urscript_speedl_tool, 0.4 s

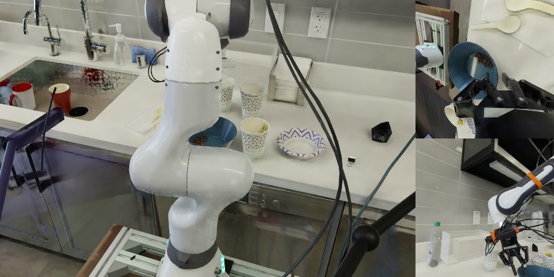R 2 734 1127, -3 91 -42, 6 42 91, 41. Camera 790, 0 58 81, 100 1 0

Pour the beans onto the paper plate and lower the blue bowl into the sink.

speedl(in_tool([-0.002, 0.001, -0.001, 0.02, 0.01, 0.00]), a=5)
rq_move(252)
